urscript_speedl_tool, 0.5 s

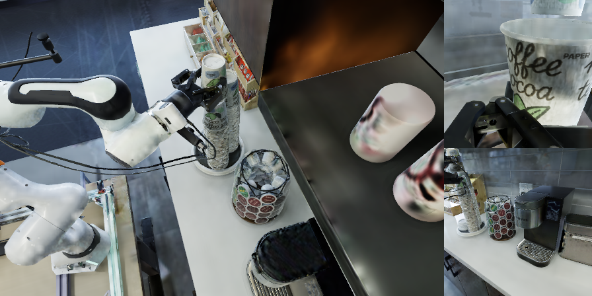R -24 556 573, 67 -7 74, -74 0 67, 69. Camera 1054, 0 86 52, 100 1 0

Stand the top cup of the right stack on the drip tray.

speedl(in_tool([0.001, 0.000, 0.000, 0.00, 0.00, 0.00]), a=5)
rq_move(56)
